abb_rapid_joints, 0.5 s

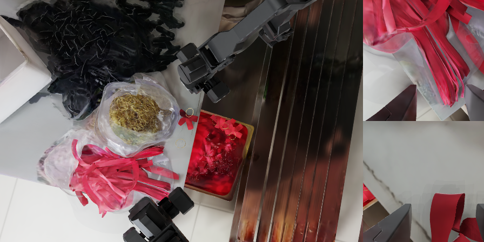R joints -12 85 40 -28 -1 -6, 196 -174 24, 19 23 -96, 78 -63 1, 42. L joints 28 72 67 -62 0 0, 228 216 188, 32 -24 -92, -59 -81 1, 31. Camera 182 84 1322, 2 -10 -99, -97 -23 0
T_ROB_R: MoveAbsJ [-11.6,84.7,40.4,-28.3,-1.4,-5.5], vmax, fine, tool0;
T_ROB_R: g_MoveTo 42.4;
T_ROB_L: MoveAbsJ [28.4,72.1,66.8,-61.7,0.4,0.3], vmax, fine, tool0;
T_ROB_L: g_MoveTo 30.9;

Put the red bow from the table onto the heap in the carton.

T_ROB_R: MoveAbsJ [-11.6,85.8,39.5,-26.4,-1.3,-5.5], vmax, fine, tool0;
T_ROB_R: g_MoveTo 0.0;
T_ROB_L: g_MoveTo 31.2;
